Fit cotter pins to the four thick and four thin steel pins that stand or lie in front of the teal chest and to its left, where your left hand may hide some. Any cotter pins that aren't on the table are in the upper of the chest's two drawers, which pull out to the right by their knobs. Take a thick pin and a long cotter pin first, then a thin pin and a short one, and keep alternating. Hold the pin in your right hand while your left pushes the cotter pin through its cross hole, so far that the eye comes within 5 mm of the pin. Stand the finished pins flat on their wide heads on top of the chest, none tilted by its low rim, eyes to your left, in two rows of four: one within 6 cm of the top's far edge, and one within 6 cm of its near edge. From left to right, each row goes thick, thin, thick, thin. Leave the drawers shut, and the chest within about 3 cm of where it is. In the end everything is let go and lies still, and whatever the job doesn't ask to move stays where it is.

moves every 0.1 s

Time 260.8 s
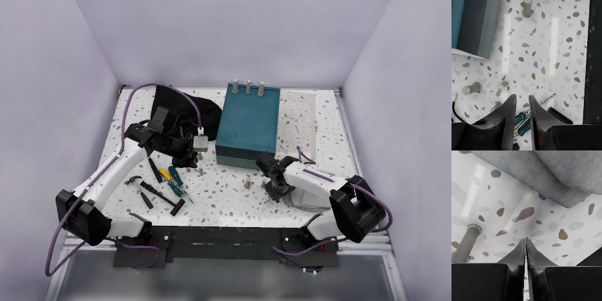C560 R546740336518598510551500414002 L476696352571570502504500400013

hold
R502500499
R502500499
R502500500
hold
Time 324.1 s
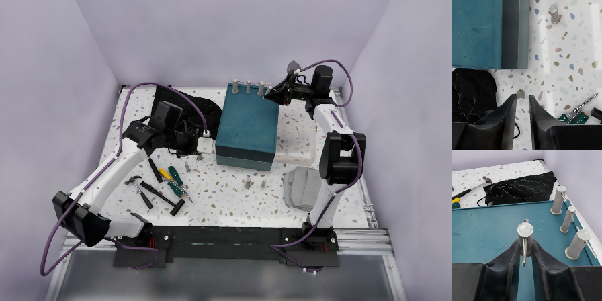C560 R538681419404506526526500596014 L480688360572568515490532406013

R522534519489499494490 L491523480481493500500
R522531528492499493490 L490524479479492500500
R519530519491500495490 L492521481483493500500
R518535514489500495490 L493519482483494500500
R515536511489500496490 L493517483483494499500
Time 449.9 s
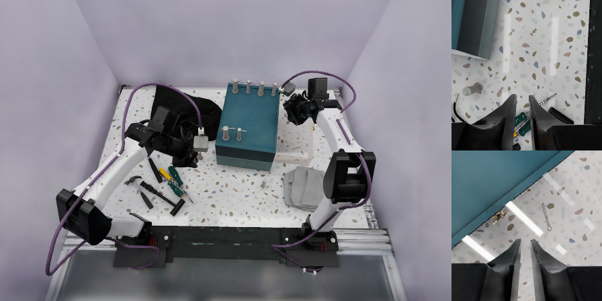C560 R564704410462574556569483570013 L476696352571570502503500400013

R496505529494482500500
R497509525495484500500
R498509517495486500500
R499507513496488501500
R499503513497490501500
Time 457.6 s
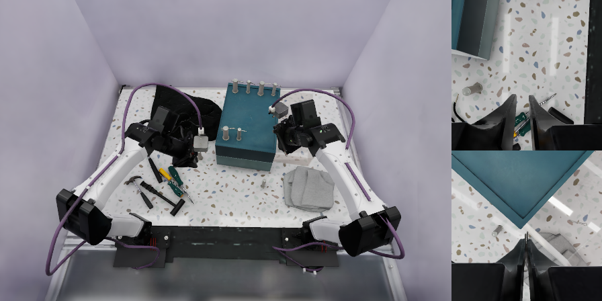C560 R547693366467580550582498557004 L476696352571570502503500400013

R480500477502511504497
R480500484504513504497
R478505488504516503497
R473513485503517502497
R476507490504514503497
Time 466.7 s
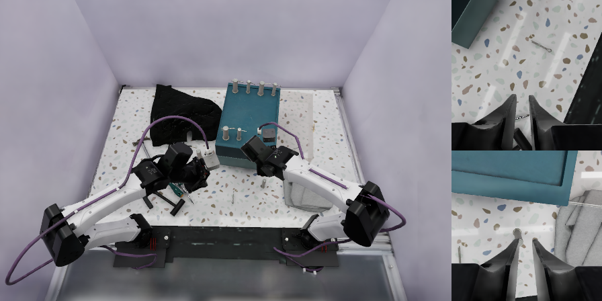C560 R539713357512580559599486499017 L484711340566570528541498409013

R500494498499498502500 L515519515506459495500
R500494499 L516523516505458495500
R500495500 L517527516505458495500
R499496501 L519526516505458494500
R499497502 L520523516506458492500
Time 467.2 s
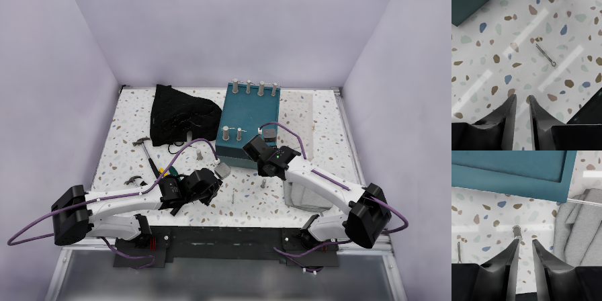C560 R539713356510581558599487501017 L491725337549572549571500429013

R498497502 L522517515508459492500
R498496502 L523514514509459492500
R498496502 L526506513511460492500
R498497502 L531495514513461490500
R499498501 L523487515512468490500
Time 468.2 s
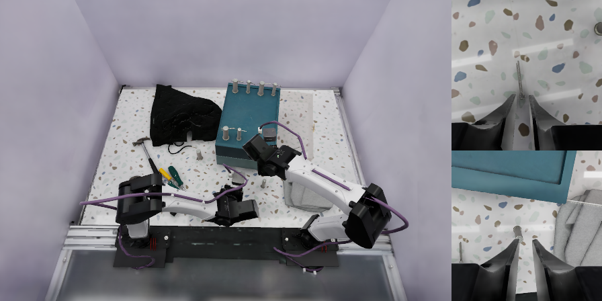C560 R539712356510581558599487501017 L508739334513568572598500482013

L496494511510485500500
L496495511509487500500
L497496510509488501500
L499496510509489501500
L499494510510491501500
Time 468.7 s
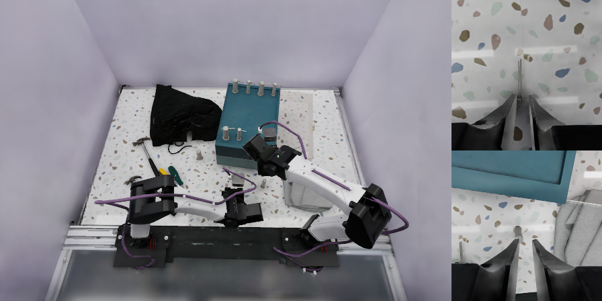C560 R539712356510580559599487501017 L508742334505568573600499494013

L498491510510493501500
L497489510509495500500
L497489510509496501500
L498489510509497501500
L498489510508498502500
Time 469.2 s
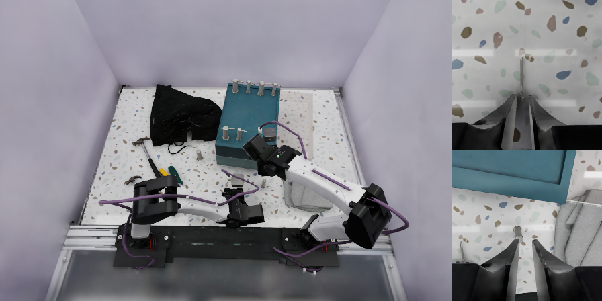C560 R539712356510580559599487501017 L508742334502567574600498498013

L498489510508498502500
L498489510508499502500
L499491508507499501500
L499494506505499501500
L500496504503500500500
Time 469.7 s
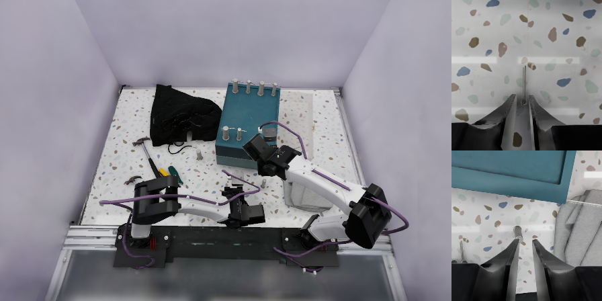C560 R539712356510580559599487501017 L507740336500562578600500500013

L500498502
hold
hold
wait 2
L500503501
L500505503
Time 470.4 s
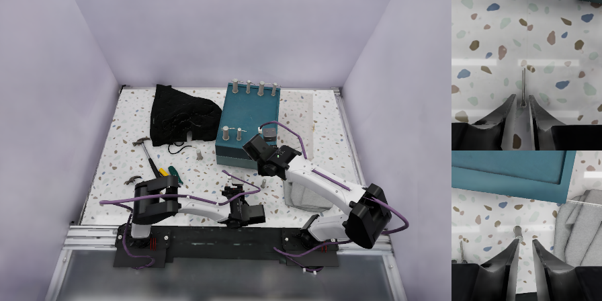C560 R539712356510580559599487501017 L508739337500561579600500500013

L499508503
L498511502
L497515500
L495518500
L495517500499500503500
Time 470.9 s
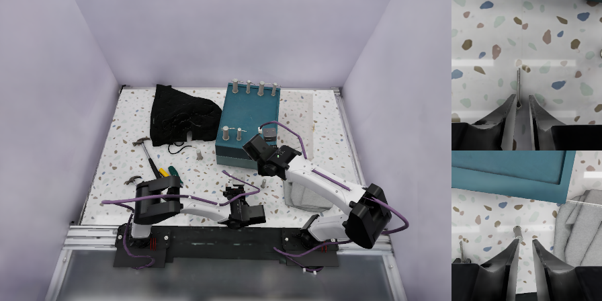C560 R539712356510580559599487501017 L509741337502561579600498499013

L495513500499500503500
L496509500
L495508500
L495508499
L495508500
L495508499
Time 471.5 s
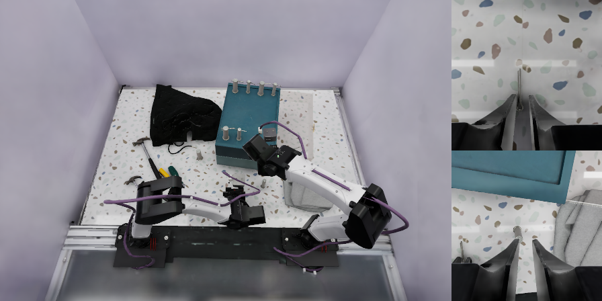C560 R539712356510580559599487500017 L509742337502561579600498499013

L495508499
L495508499
L495508498498500502500
L495507498497500502500
L496507497497500502500
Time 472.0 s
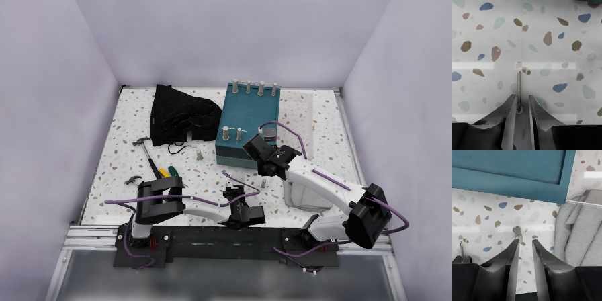C560 R539712356510580559599487500017 L509742338502559581600498499013

L496507497497500502487
L496507497497500502487
L497507496496500501493
L498507496496500501500
L498507496496500501500
L498507496496500501500
L498507496496500501498
L498507496496500501498
L498502496496500501498
L498497496496500501498
L495484498496502499498
L492472500497505498498
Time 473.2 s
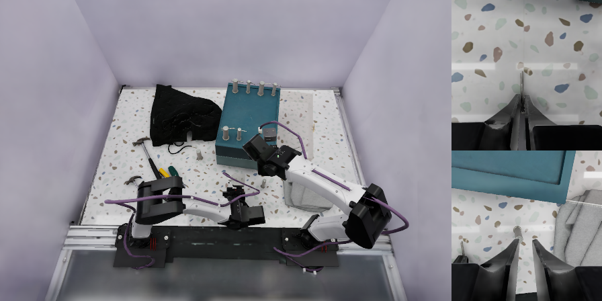C560 R539712356510580559599487500017 L508742338502560580600500498003

L488459504496508495498
L488447510498510491498
L493442514499511487498
L495443516499512485498
L496447515499514484498
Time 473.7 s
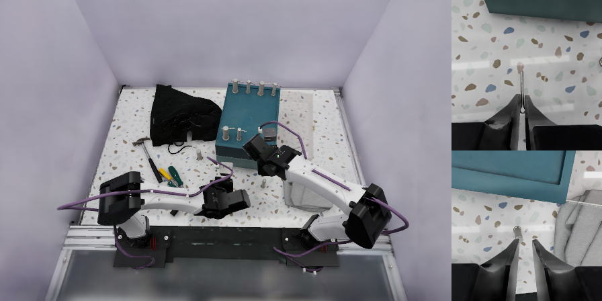C560 R539712356510580559599487500017 L499728342513563577599493489003

L496449515499515484498
L497448515498515484498
L499445515498516483498
L499445514497516483498
R490500499503498500517 L497446512497517483498
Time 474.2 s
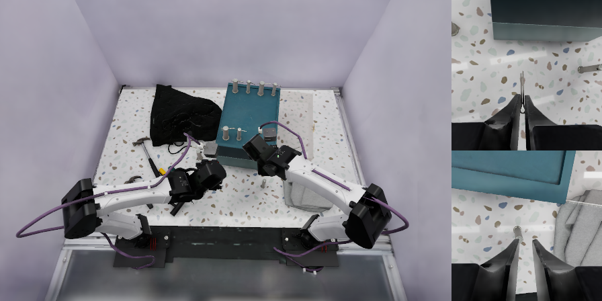C560 R539712357510580559599487500020 L493712349531563571595476479003

R481501498505496499517 L498446510497518484498
R473501497508494499512 L498444509497518484498
R479503498506495499500 L504452504498515487498
R475506503507496499500 L506446505499515486498
R469508506509496500500 L506442506499516485498
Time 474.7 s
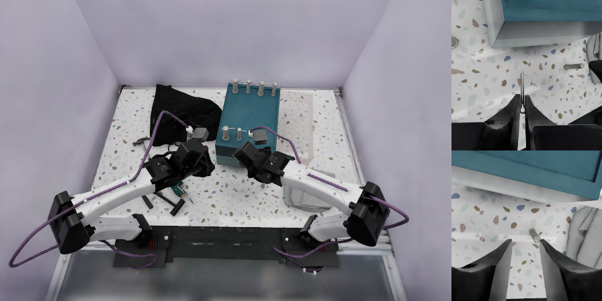C560 R530711356504575566599489507034 L489703354546565561589464471003

R459510506511494500500 L502435510498516483498
R466509505509494501500 L502441509500513485498
R466508507510495502500 L504444506500515485498
R465508509511495503500 L504448506499516486498
R458511509512493503500 L501444511498517485498
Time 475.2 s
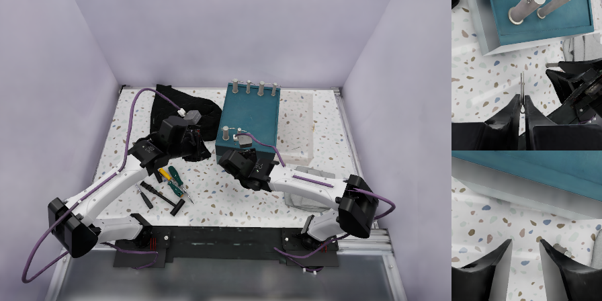C560 R516712358495565575599492513034 L485690361559563551581451467003

R465513505509494501500 L501447511501513486498
R465513506510494501500 L503446508501515485498
R463512507511494502500 L503447507500517485498
R457514507513492503500 L500442514500517484498
R466514505510493501500 L500448511502514486498
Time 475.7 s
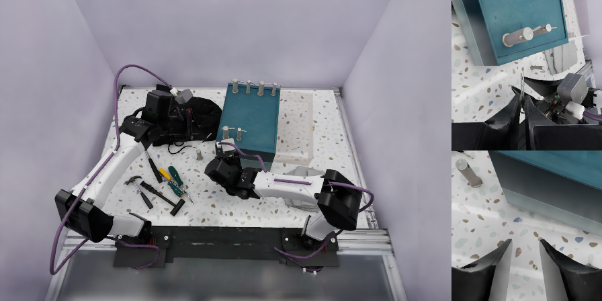C560 R501716359485555582598494521034 L482678371570558541571439465003

R466515507511494502500 L501451505502515486498
R464515508512495503500 L502452502501516486498
R458520508514494504500 L499447508500516485498
R468519505511494502500 L498454506502512488498
R471519512511497503500 L499459499502512488498
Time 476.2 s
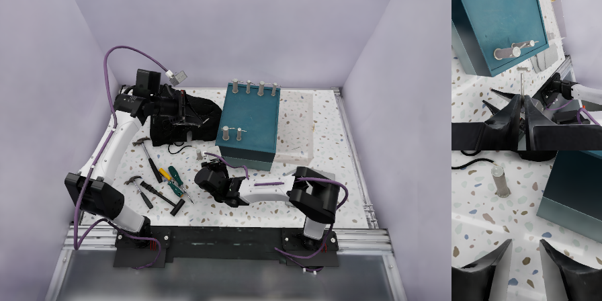C560 R488722361477544587596495527034 L480669378579552531561430463003

R471516520512499504500 L500462492501513488498
R466520525513501505500 L499459496501513487498
R473517520510500503500 L498463498503510489498
R474509523509501505500 L501470493504508491498
R476501525509502507500 L503473487505507493498
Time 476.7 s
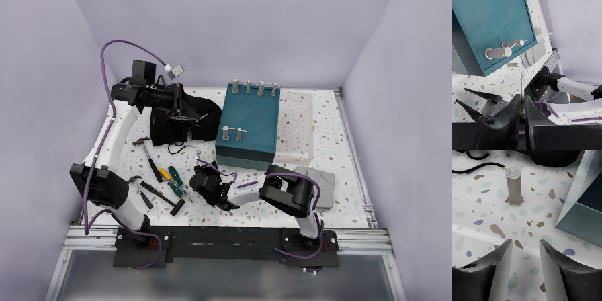C560 R479732366476535591596494527034 L479665380585548522553423463003

R476502528509502507500 L504473488506506494498
R483509526507503504500 L503474490507505494498
R489509521506502502500 L503473492508505495498
R491505518505501502500 L503476493507504495498
R493503516504500503500 L501481495506503497498
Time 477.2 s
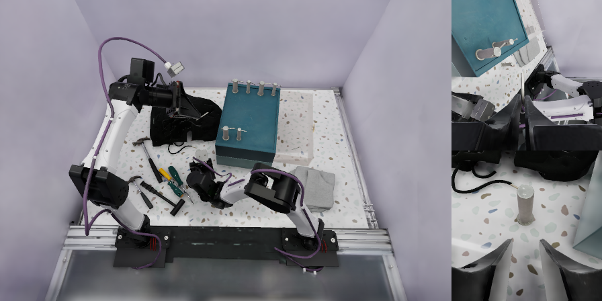C560 R474735373477527593597497525034 L480661379588544520548423459003

R495504516503499502500 L500490495503501498498
R496506515 L500495497
R495507514502498501500 L499497498
R493508513501497501500
R492508512501497501500 L500503502
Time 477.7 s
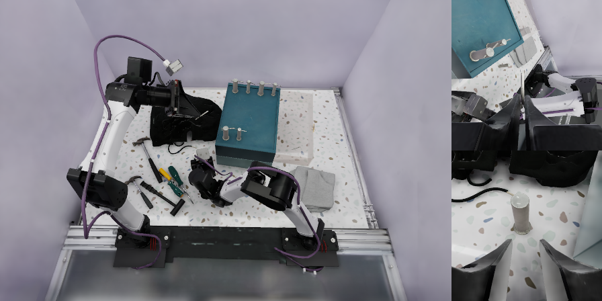C560 R475736377478524594597499523034 L480658377589541521546423456003

R492507509500497501500 L500504502
R493505507500497501500 L500504502
R493504505500496500500 L500504502
R493504504500496500500 L500504502
R494504504500497500500 L500504502
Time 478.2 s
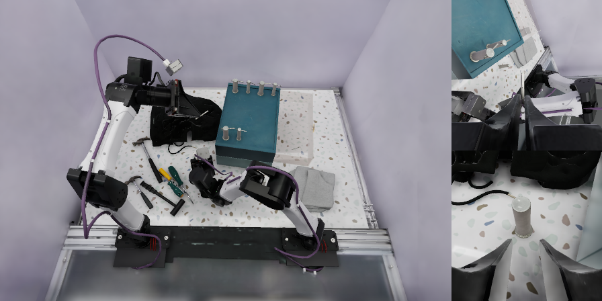C560 R474736378477524594597500524034 L480658377589541521546423456003

R495505504 L500504501
R496505504 L500503501
R497503502 L500502501
R498501501
hold
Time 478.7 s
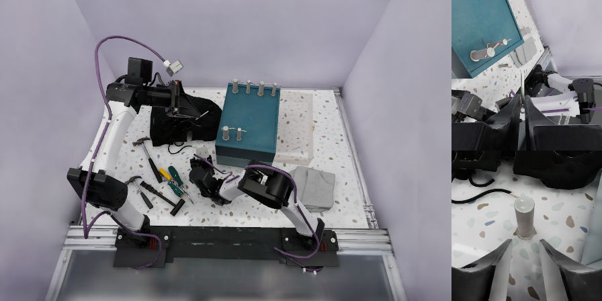C560 R473738379475524594597500526034 L480658377589542521546423457003

hold
hold
hold
hold
R499500505
R498501509
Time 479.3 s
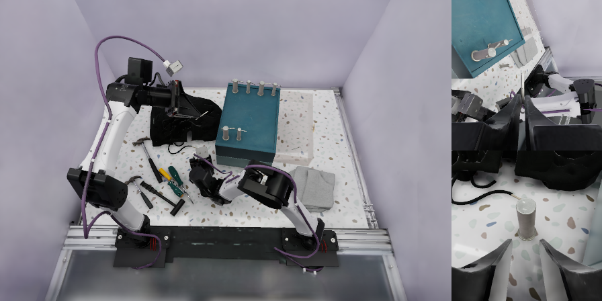C560 R472737379475524594597500526034 L480658377588542521547423457003

R497502513
R498504514
R498505513
R498505511
R498504506
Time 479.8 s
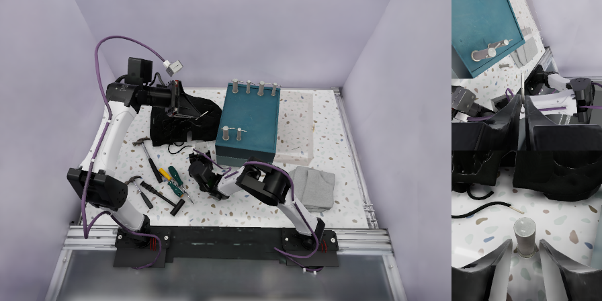C560 R471738385476523594597501525034 L480658377588542521547423457003

R499504502
R500503500
R500503499
R500503499
R501503499
R501503499
R501503499
R501503499499500498466
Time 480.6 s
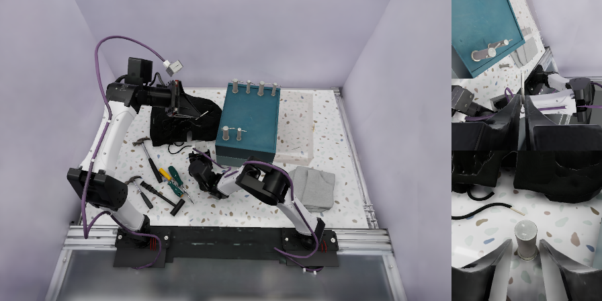C560 R471738385475523594597501526028 L480658377588542521547423457003

R501503499499500498466
R501502500500500499479
R501502499500500499481
R501502499500500499481
R501502499500500499481
R501502499
R501502499
R501502499
hold
R505491492500499501490
R509481484501498503490
R517472476501498505490
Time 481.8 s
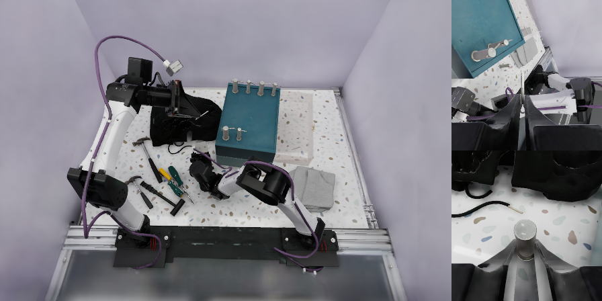C560 R473738384475524594597500526020 L480658378588542521547423457003

R522463471500498507490
R520455471501498510490
R519447473502499514490
R520444474503500518490
R523445474503502519490
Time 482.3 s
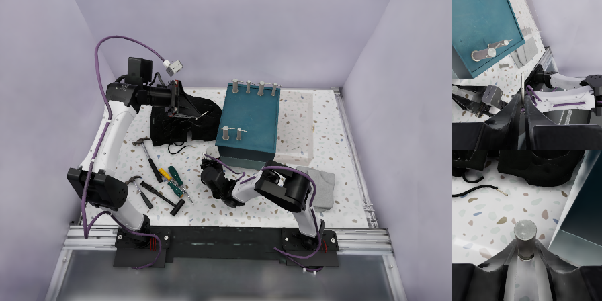C560 R484731373472526593596501529020 L480658378588542521547423457003

R516455482503502516490
R517454484506506514490 L505505494499505501498
R521454485509509512490 L510510487498509502498
R529451481511512510490 L513515481497512503498
R532445480512511511490 L517521473497516503498
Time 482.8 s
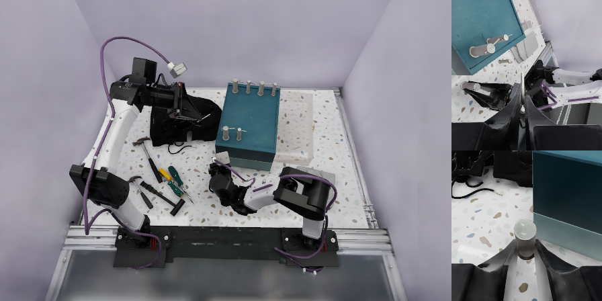C560 R491722365475520595597503525020 L482661375588545515547423457003

R533440482513511512490 L518523468497518503498
R535440483512510513490 L518526465497519502498
R527452488509509511490 L513522473497514501498
R525458487505504512490 L513527471496514501498
R525462485502500513490 L514530470496514501498
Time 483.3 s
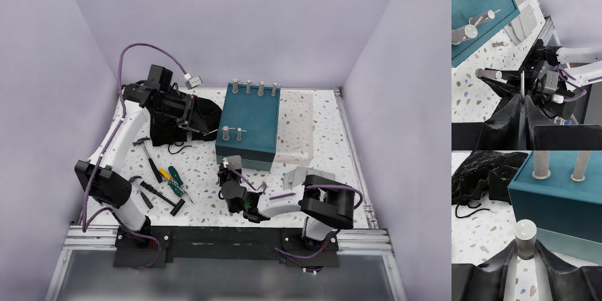C560 R500708359480509597598507520020 L487668366587549499542424451003

R529464481501497513490 L518533464496517501498
R521471484500497511490 L514524471498513499498
R515479486500497509490 L512519473499513499498
R510489487500497506490 L509516476499513499498
R511493487499497504490 L510515475499514499498
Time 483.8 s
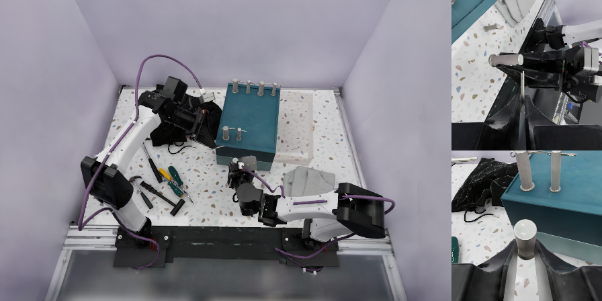C560 R507700354476507597597512523020 L492677358585551486537423448003

R510489487500497506490 L510517474497514500498
R508487490500498507490 L507516479496511500498
R505490493500499507490 L505516482496510500498
R503494496500500506490 L503514483496509500498
R502495497500500506490 L503513483495509500498
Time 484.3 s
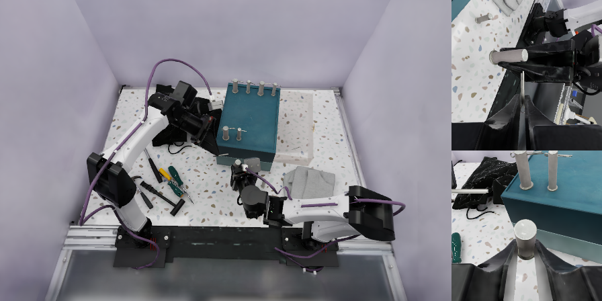C560 R509698352475507596596513524020 L495680353582553477533424444003

R502494497500500506490 L503513483495509500498
R502494497500500506490 L504511484496509500498
R502494497500500506490 L504509484496508499498
R502494498500500505490 L503507485497507499498
R502496500500501503490 L502504488497506498498
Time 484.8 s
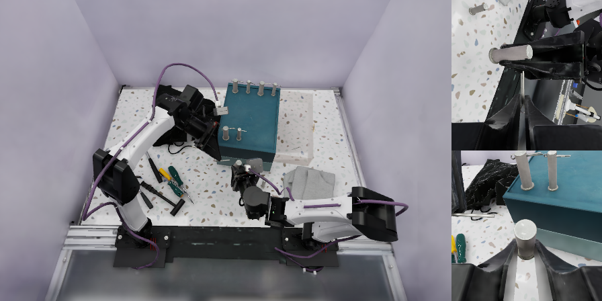C560 R509697351474506596595517525020 L496684351579554470531424443003

R501498500 L501502490497504498498
L500502491497504498498
L501501491497503498498
L501501491497503498498
L501501492497503498498
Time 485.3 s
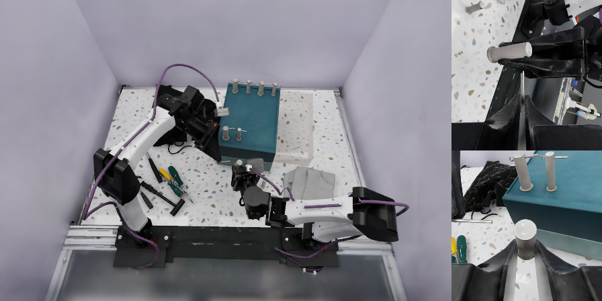C560 R510697351475506597595518524020 L497684350579553468528423443003

L500502494497502499498
L499502496
L499503498
L499502499
hold
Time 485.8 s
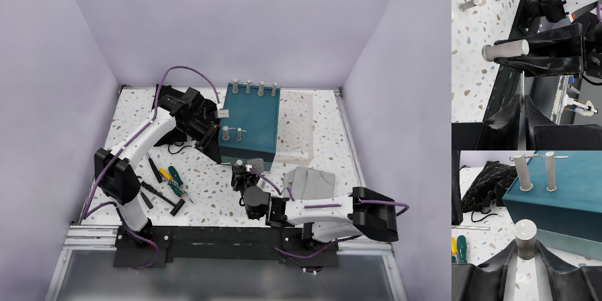C560 R510697351475506597595518524020 L497684348579551466527421444003

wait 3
L503501502
L506502502501498500498
L509503502
L508502502
L509499503502497499498
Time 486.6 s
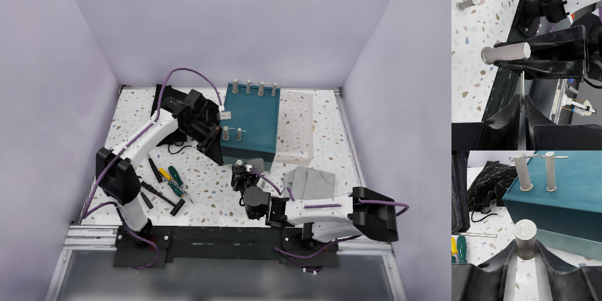C560 R510697351475506597595518524020 L498686348579551465527421445003

L509498505503496498498
L509499504503496498498
L507496504503497498498
L505492504504497498498
L503490503504498498498
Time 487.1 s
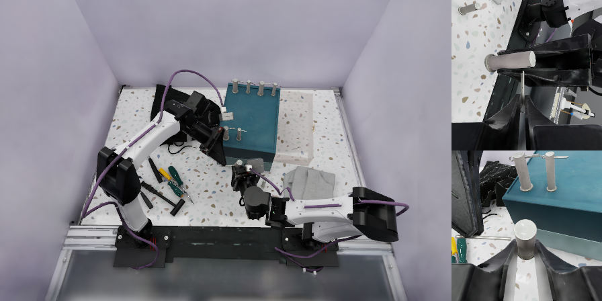C560 R510697351475506597595518524020 L501688348580550466528420447003

L502491502504498499498
L501491501504499499498
L501491501504499499498
L500491501504499499498
L500493502504499499498
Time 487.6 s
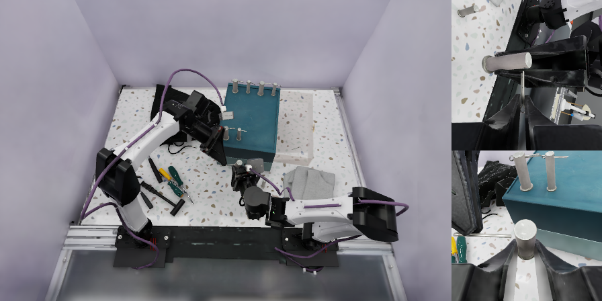C560 R510697351475506597595518524020 L501686348580550467527420446003

L500495502503499500498
L500499503
L500501503
L501501502
L501500502
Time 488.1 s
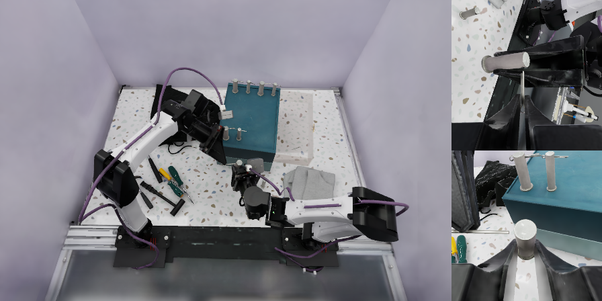C560 R510697351475506597595518524020 L501686348580551469528422445003

hold
hold
hold
hold
hold
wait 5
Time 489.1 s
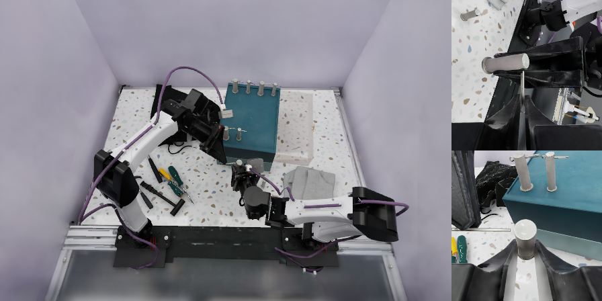C560 R510697351475506597595518524020 L501685349581551469528422444003

L503502500
L505502501
L505501501
L503501501
L502500502
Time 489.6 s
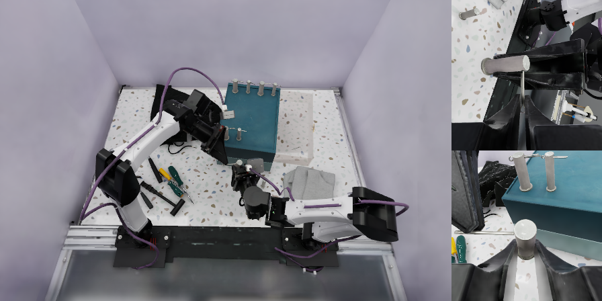C560 R510697352475506597596518524020 L502686348580551468528421445003

L502500502
L501500502
L501500502
L501500502
L501500502
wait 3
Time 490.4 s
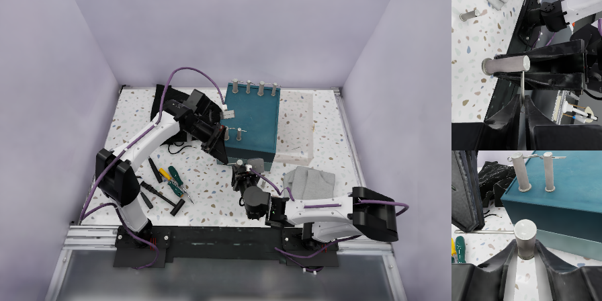C560 R510697352476506597596518523020 L502686349580551469528421445003

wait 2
L498499501
L495499502
L496499502
L496499501
L497499500
L497499500
L497499500
L497499500
L497499499
L497499499
L498499499
L498499500
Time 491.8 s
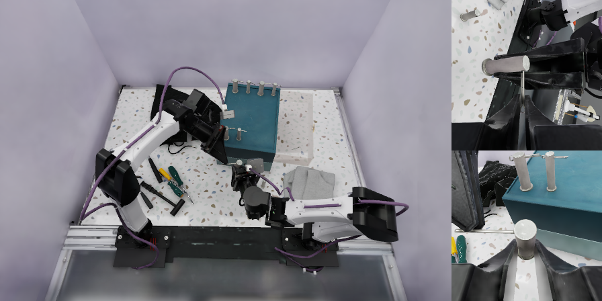C560 R510697351475506597595518524020 L502686349580551468527422444003

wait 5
L502501498
L505501498
L505501498
L505501498
L504501499
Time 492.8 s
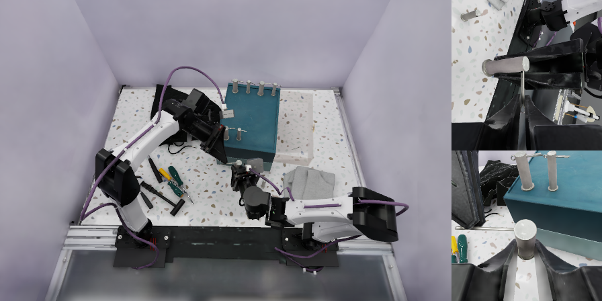C560 R509697351474506596595518525020 L502685349580551469528422444003

L504501500
L504501500
L504501500
L503501500
L503502499
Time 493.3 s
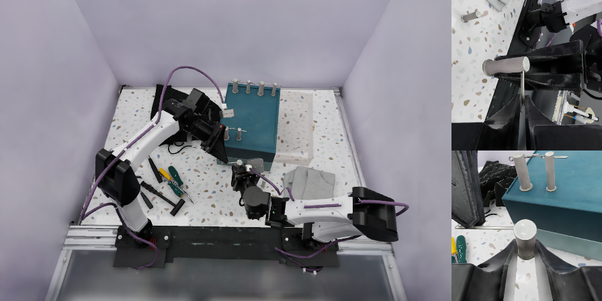C560 R510697352475506597596518524020 L502685349581551469528422445003

L502502499
L501502499
R498500500 L501502499
R498500500 L500502498
R498500500 L500502499
R498500500 L500502499
R498500500 L500502499
R498500500 L500502499
R498500500 L500502499
R498500499 L500502499
R498499499
R498499499
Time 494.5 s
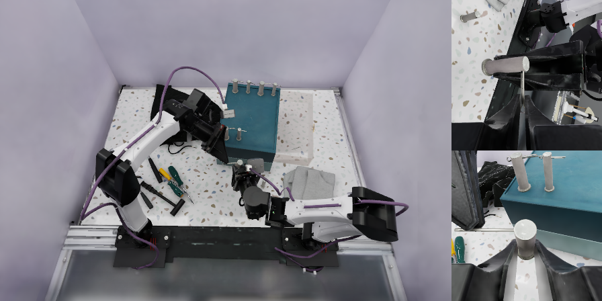C560 R510697352476506597596518523020 L502685349580551469528422445003

hold
hold
hold
R503500501 L497500501
R505500501 L497500501
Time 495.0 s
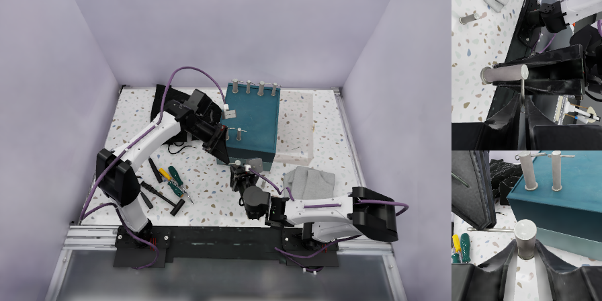C560 R508697351472506596595518526020 L503686349581550469527422444003

R505500502 L497500501
R505500502 L501501501
R505500502 L505501501
R503500501 L505501501
R503500501 L507501503
L509502503
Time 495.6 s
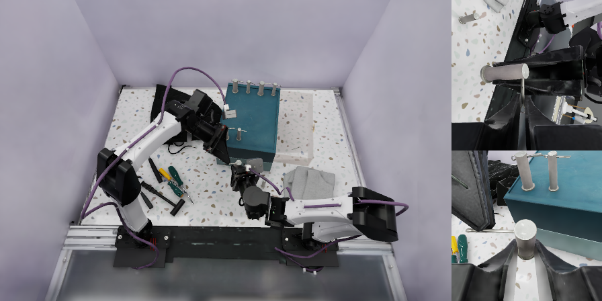C560 R509697351474506596595518525020 L504686349581550469528421445003

L510502504
L511502504
L511502504
L511501504
L508500503
